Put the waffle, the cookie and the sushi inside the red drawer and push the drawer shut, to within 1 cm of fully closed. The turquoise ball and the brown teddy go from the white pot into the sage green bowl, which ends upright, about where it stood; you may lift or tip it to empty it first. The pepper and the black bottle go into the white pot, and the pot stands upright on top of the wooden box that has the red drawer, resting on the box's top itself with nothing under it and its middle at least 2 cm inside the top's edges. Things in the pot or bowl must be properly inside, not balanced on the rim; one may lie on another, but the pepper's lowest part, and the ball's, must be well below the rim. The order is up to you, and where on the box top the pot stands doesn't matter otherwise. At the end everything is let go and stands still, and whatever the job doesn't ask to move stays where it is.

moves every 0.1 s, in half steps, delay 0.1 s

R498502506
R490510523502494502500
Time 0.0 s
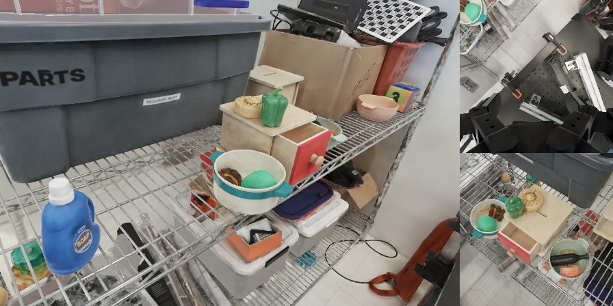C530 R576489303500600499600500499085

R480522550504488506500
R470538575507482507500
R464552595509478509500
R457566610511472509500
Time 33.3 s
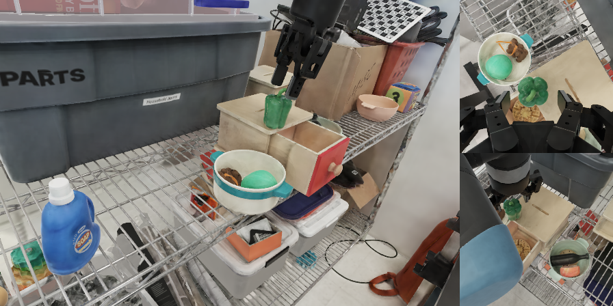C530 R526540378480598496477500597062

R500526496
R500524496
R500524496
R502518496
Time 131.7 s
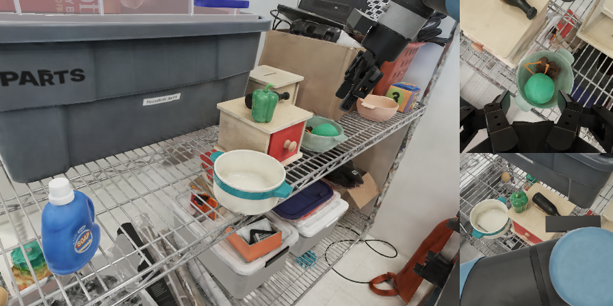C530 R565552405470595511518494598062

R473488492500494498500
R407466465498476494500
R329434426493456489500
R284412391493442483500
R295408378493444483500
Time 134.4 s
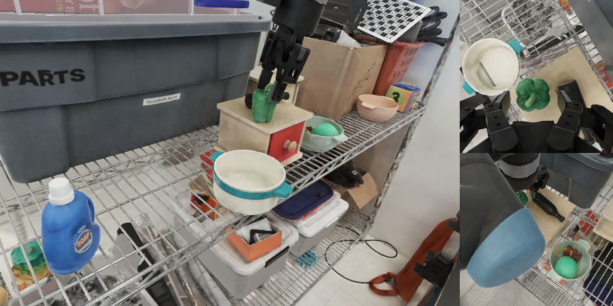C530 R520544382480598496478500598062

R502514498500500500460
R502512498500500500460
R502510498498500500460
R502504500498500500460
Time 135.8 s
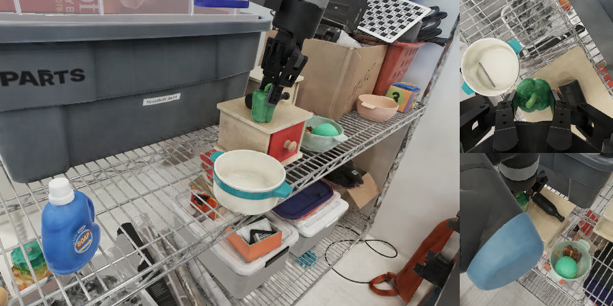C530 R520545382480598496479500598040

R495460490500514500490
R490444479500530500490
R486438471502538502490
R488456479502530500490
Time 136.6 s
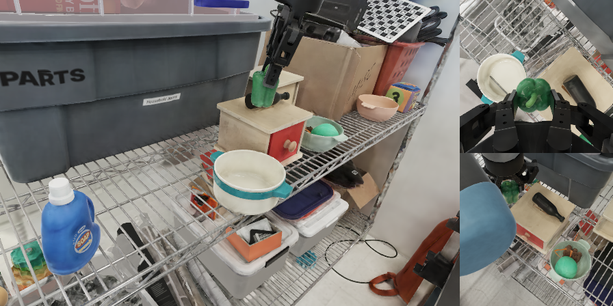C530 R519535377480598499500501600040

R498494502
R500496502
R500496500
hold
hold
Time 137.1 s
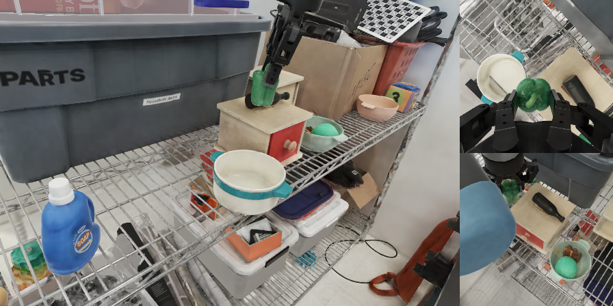C530 R519535378480598500499500600040

R500502500500502500490
R498504496500508500490
R496510494500516498490
R493516489498524496490
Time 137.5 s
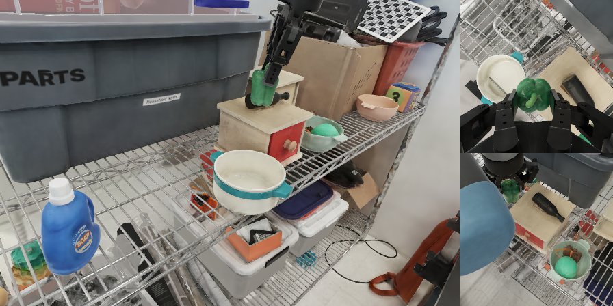C530 R518535377480598501504500600040

R493522487498530496490
R491530483498536496490
R490536481498542496490
R488538479498546494490
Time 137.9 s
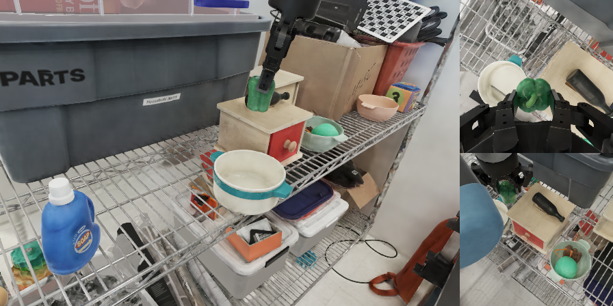C530 R517538375482598504522500598040

R490540475498550496490
R490540473500552496490
R490540473500556498490
R490540473500556498490
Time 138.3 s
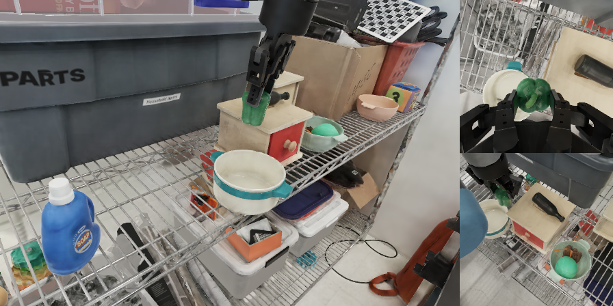C530 R515543371486599509551500586040

R490540473500554498490
R492538473500552500490
R492536475502550500490
R494534474502546502490
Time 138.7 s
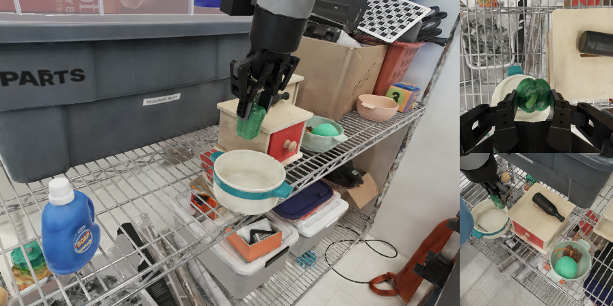C530 R513548367489598514577499564040

R496532476502542502490
R498528478502536502490
R499524482500530502490
R497520486500522500490
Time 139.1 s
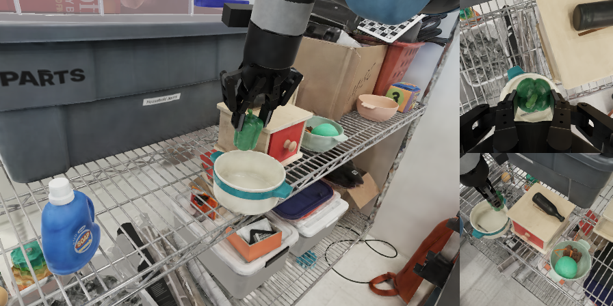C530 R512551364492598519590500543040

R499516490500514500490
R499514492500506498490
R502512496
R502510496
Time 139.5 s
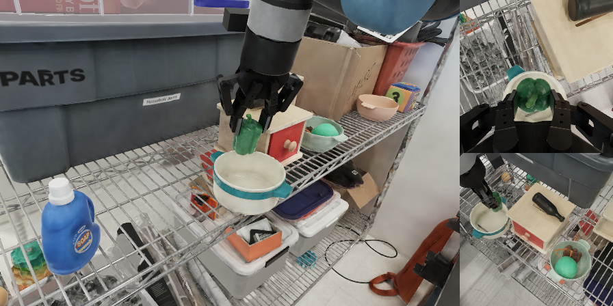C530 R512553362493598520594500535040

R502508498
R500508498
R500506500
hold
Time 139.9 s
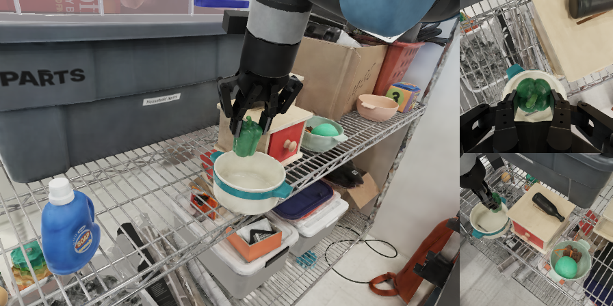C530 R512554362493598519594500535040

hold
hold
R500512502
R500524502
R500534502
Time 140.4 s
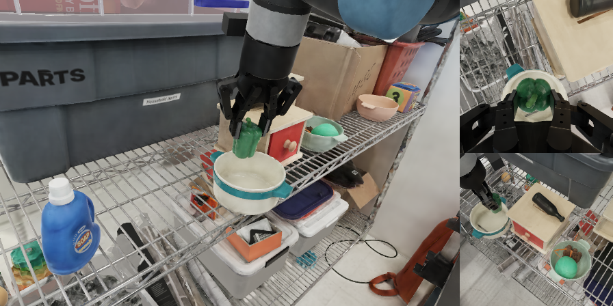C530 R512555362493598519594500535040

R500534502
R500534502
R500526500
R502526500
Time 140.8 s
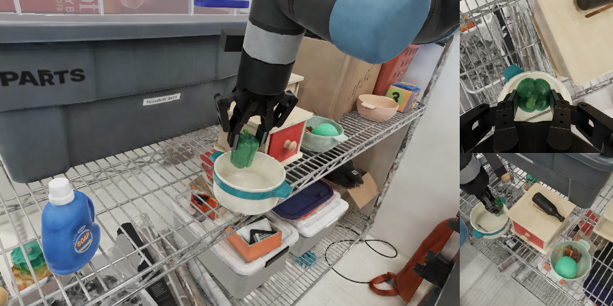C530 R511560363493598519594500535040

R502528500
R502536502
R502536502
R502536500
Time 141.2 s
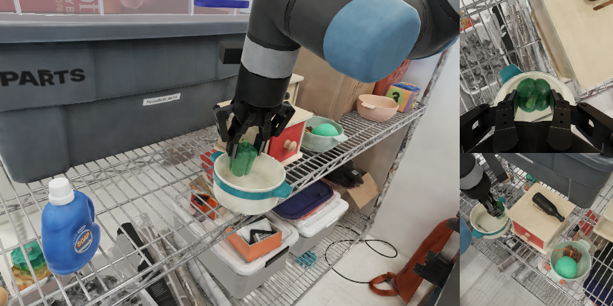C530 R511565363493598519594500535040

R502526500
R502520500
R502516500
R502512500
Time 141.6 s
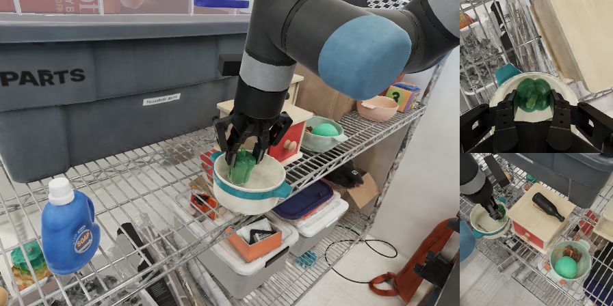C530 R511570363493598519594500535040

R502508498
R502502498500500500514
R502502498500500500512
R502502500500500500512
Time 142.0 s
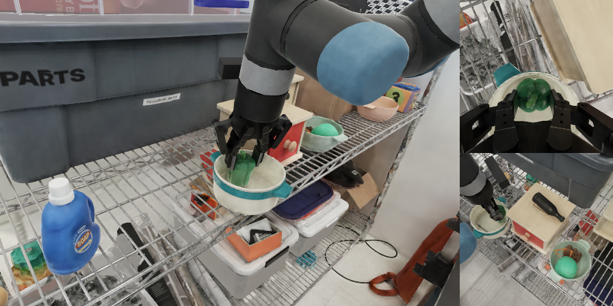C530 R511571363493598519594500535042

R502502500500500500508
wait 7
R500490498
R500480498
R502452496
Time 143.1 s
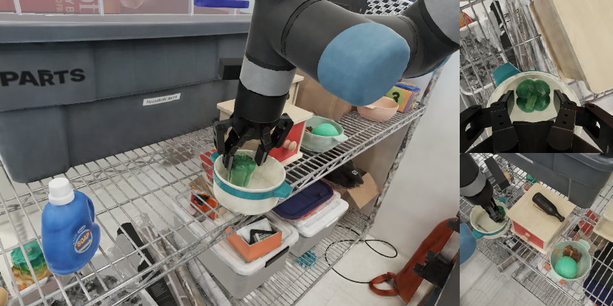C530 R512570363493598519594500535052

R502432494
R500408496494516502474
R500400498488530505474
R498390500485542507475
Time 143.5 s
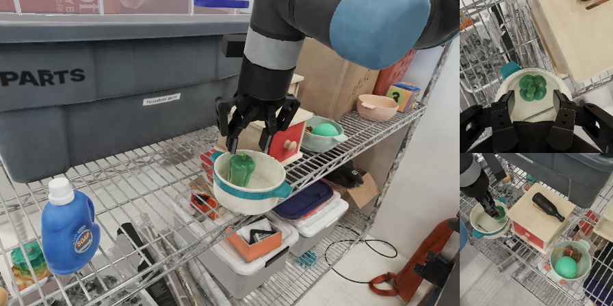C530 R512560362494598517595501531043

R498388500487542507491
R496424502492528505500
R496460504498514502500
R496488504
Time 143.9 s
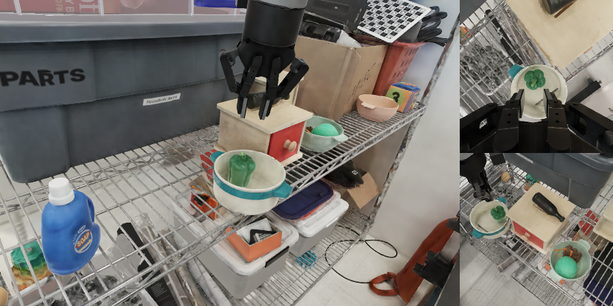C530 R512545361494599510599505509026

R496490502
R496490502
R496490502
R498492500
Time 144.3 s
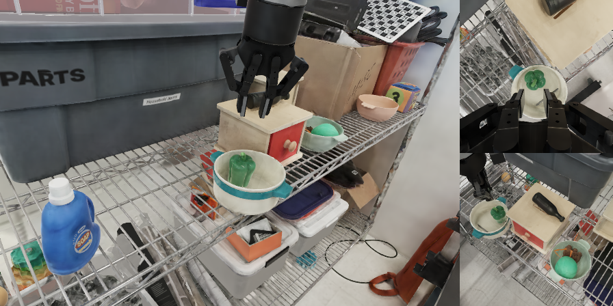C530 R512544362494599511600505509026

R498496500
hold
hold
R500500506498504500500
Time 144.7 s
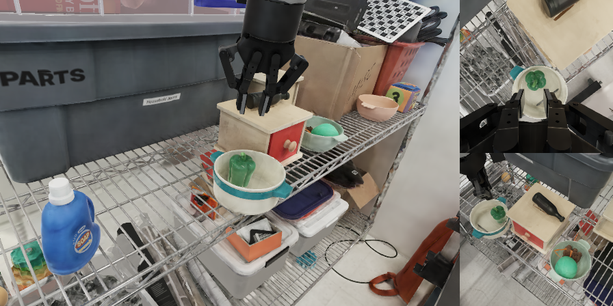C530 R512543362494599511599505509026

R504500526492516503500
R511504555487534507500
R519508585479552510500
R529510606475566510500
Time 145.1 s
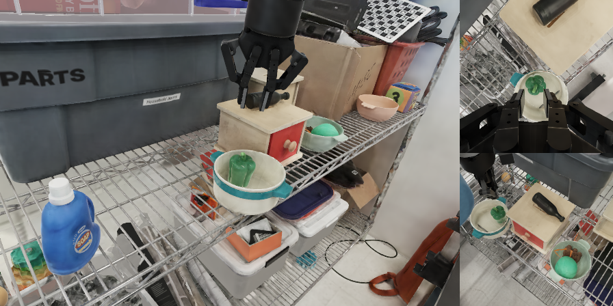C530 R513543368492599507600508495026

R538510617469576511500
R546510621469580511500
R554510618467580509500
R557510608468574507500
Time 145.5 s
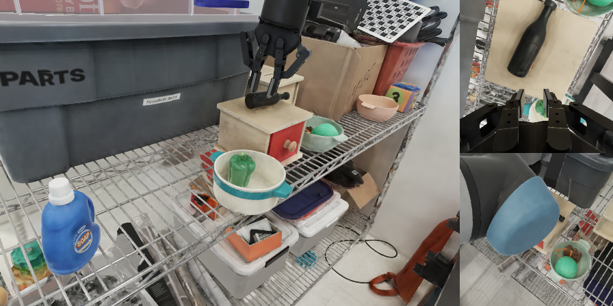C530 R519543388486599494586509450026

R554510592470566506500
R546508571476552504500
R532508546484534503500
R516508521492514501500
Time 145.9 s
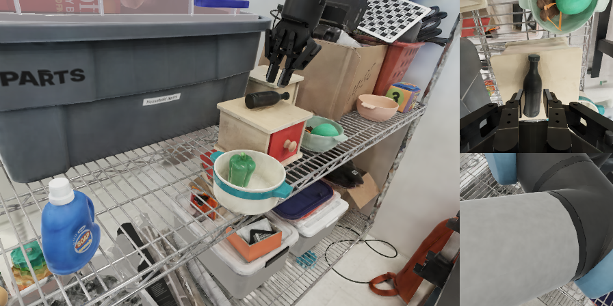C530 R528543404478596485560501420026

R504510506
R502508500
R502510500
R502510500
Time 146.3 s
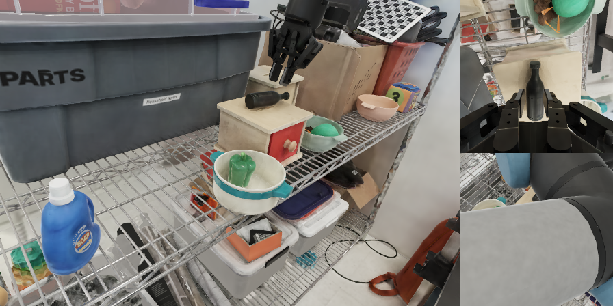C530 R529543405477596484557500418026

R502508500
R502506500
hold
hold
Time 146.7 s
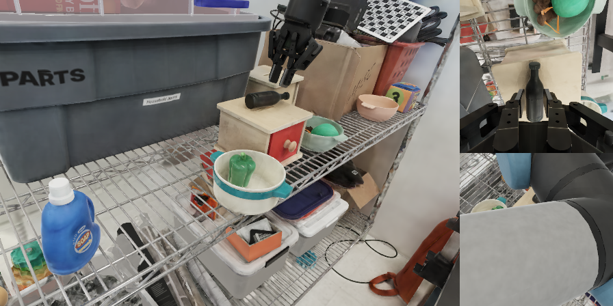C530 R529544405477596484557500418026

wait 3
R506510504
R513520507
R519526511
R517522509500502500500
R510524505
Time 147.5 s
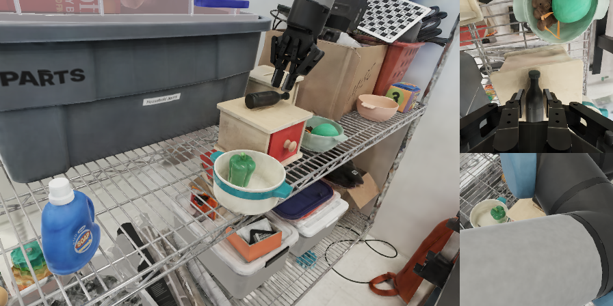C530 R531547407477596484557500418026

R502530502
R500532498
R500522498
R500514498
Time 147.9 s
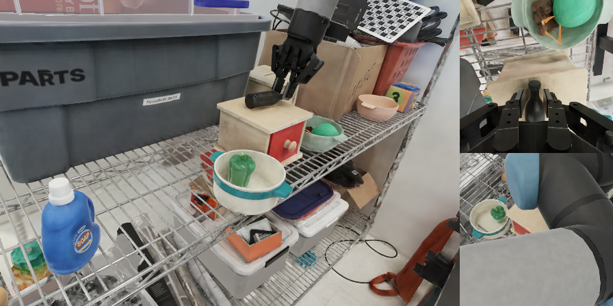C530 R532552407477596484557500418026

R500508500
R500506498
R500502498500500500474
R500502498500500500474
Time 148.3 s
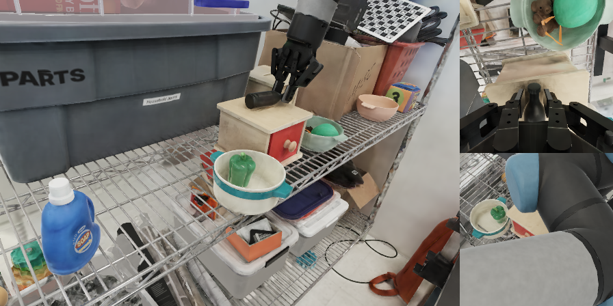C530 R532553407477596484557500418025

R500500500500500500476
R500500500500500500484
R500500498500500500484
R500500500500500500484
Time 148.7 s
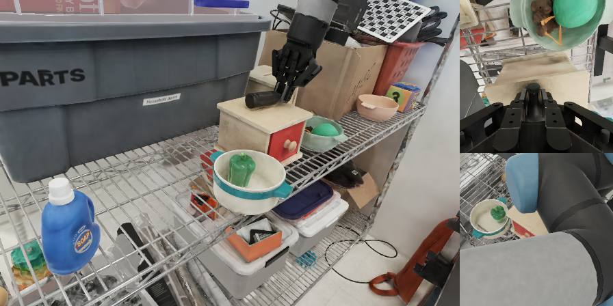C530 R532553407477596484557500418016

hold
hold
hold
hold
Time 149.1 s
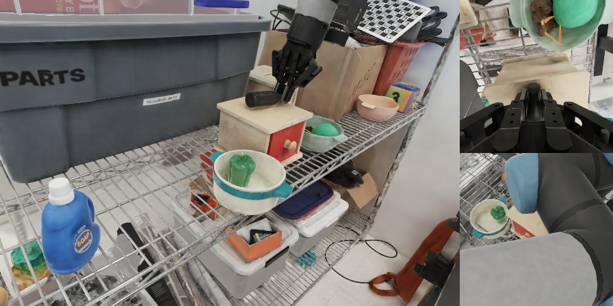C530 R532553407477596484557500418016

R498488500
R498480500
R497464486505504490490
R496454472512510479490
R492444452518514468490
R489442441521516464490
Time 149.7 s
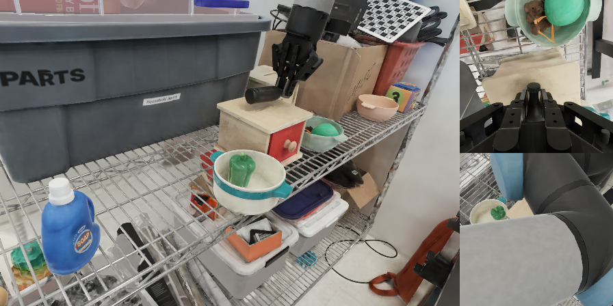C530 R532549404485598488554498416016

R490458457514510477490
R494476480507506489490
R498490502
R498492502
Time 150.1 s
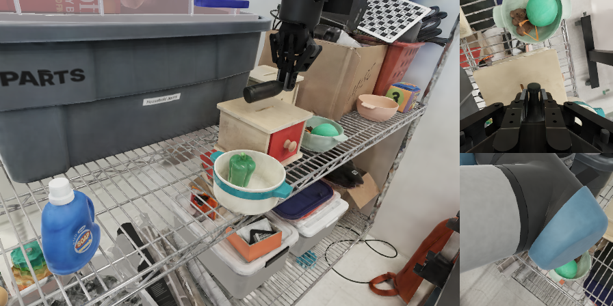C530 R531543397497600495548497412016

R498494500
R498496500
R500496500
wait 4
R495504482502502496490
R479518436505506486490
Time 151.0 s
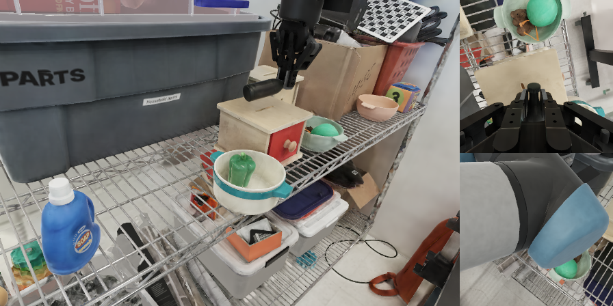C530 R531542397497600496548498412016

R466532374510512471490
R462540329515516461490
R473536318521518460490
R487528339523514468490
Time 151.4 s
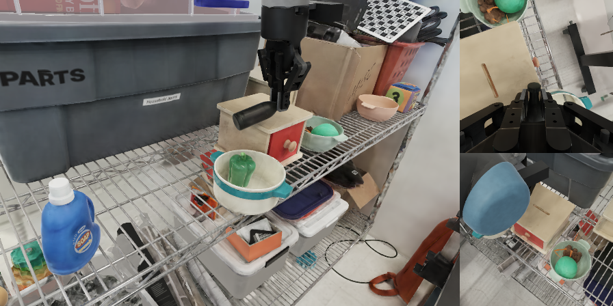C530 R525548375515599502541496409016

R495516388518510478490
R498506448509504489490
R499502486
hold
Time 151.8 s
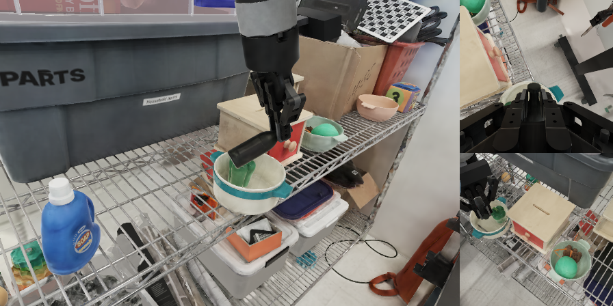C530 R524551357528596510535500406016

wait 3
R500512500
R498524500
R498534500
R498538498
R498540498
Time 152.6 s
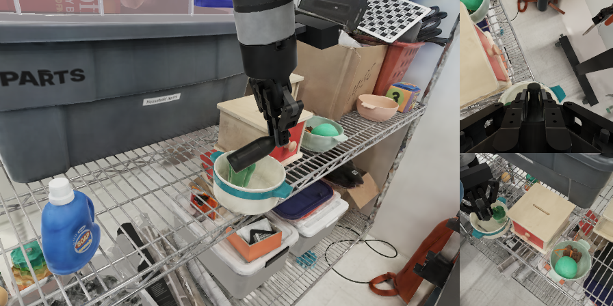C530 R524554357527596511535500406016

R498542496
R498542496
R500540496
R496536498
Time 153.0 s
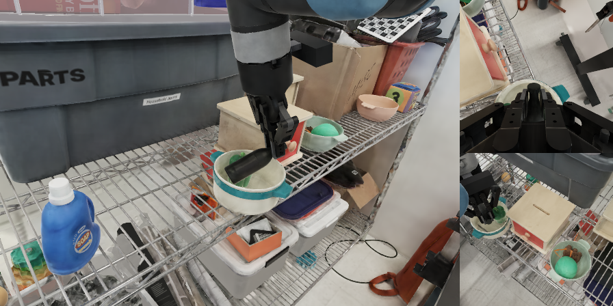C530 R523560357527596511535501406015

R494534498
R492532499
R492530499
R494524498
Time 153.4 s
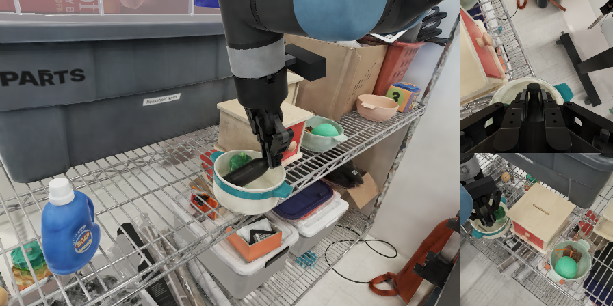C530 R523564357528596511535500406015

R496516498
R496510500
R498508500498500500514
R498508500498500500511
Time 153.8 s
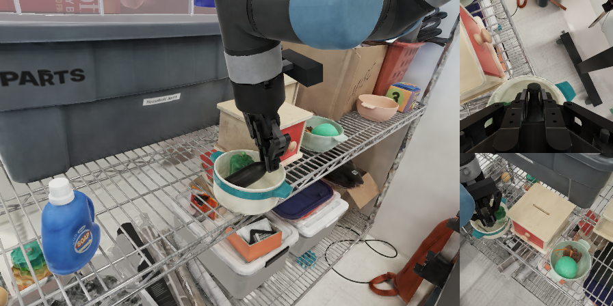C530 R522566357528596511535500406015

R500508498498500500511
R500506500
R500504500
hold
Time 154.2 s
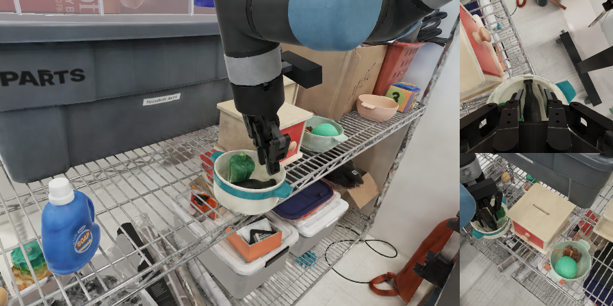C530 R522567357527596510535500406026

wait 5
R498492500
R498484500
R494464498
R492446499
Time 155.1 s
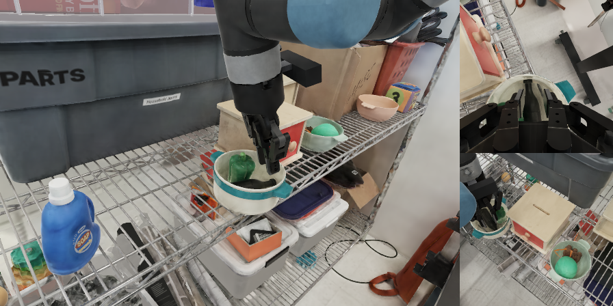C530 R522566357528596509535499406026

R492454499
R496474500
R498492500
R498492500
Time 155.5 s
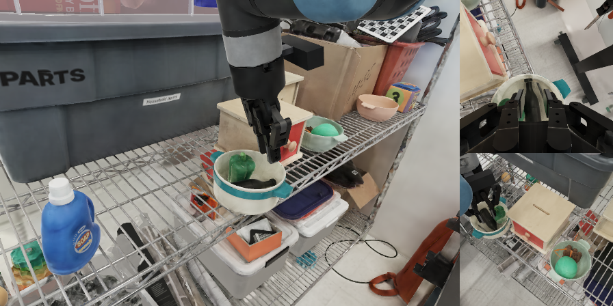C530 R521560357528596509535499406026

R498494500
hold
hold
hold
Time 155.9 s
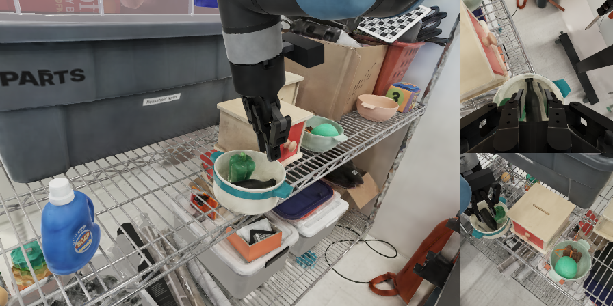C530 R521560357528596510535499406026

R496508480499500510500
R487522441493500535500
R478526403488500555500
R479516409488498553500
R490504451494498529500
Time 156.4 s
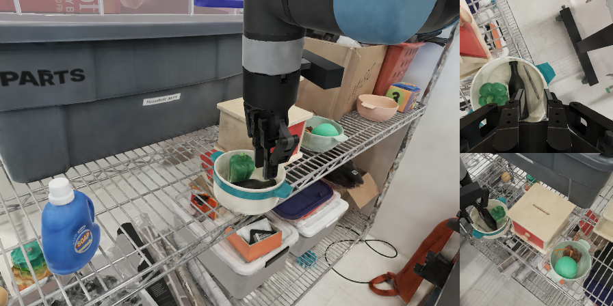C530 R518563346506600505535503406026

R499502488499500508500
hold
hold
hold
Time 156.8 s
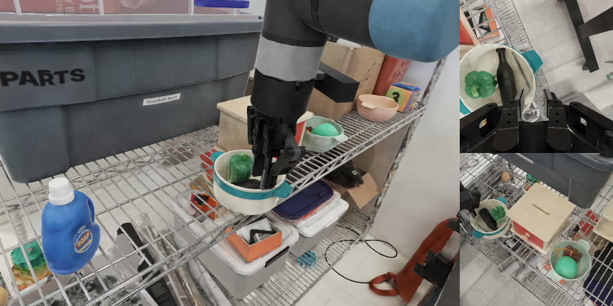C530 R517563342498600504535504406026

hold
R508510505
R513518509
R513528507
R506534502
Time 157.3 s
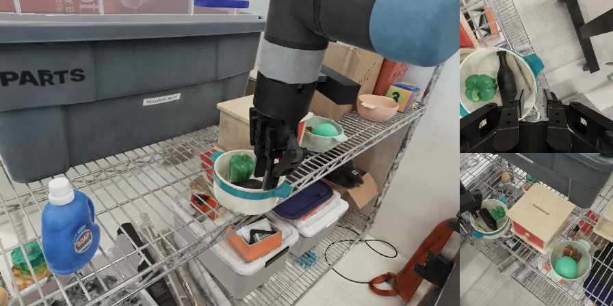C530 R518564343498600504535505406026

R504538498
R502536498
R502528498
R502520498
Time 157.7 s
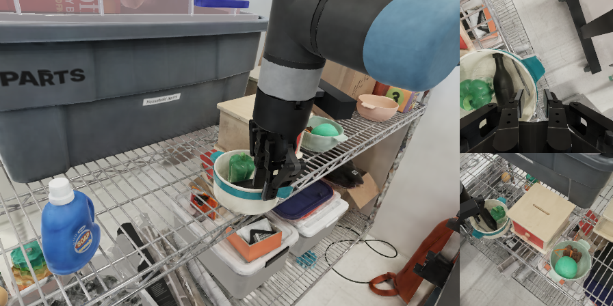C530 R519569343498600504535505406026

R502512498
R502510498
R502508498500500498473
R502508498500500498473
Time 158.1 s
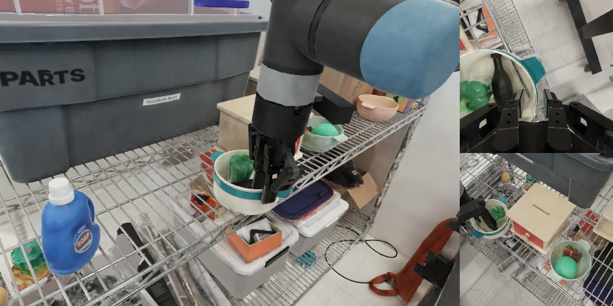C530 R519571343498600504535505406026

R502506498500500498475
R502506498498500500491
R500504498
R500504498
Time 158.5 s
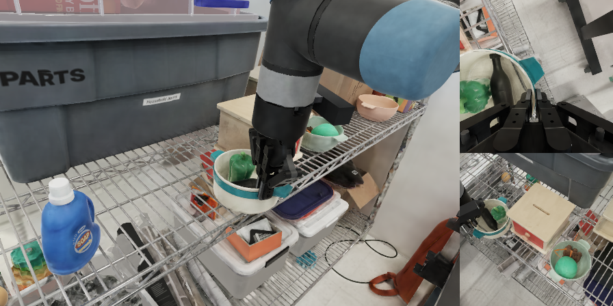C530 R519571343498600504535505406005

R502504498
R502504498
R502504498
R502504498
R502504498
R500492496
R498480494
R491448491
R487422491
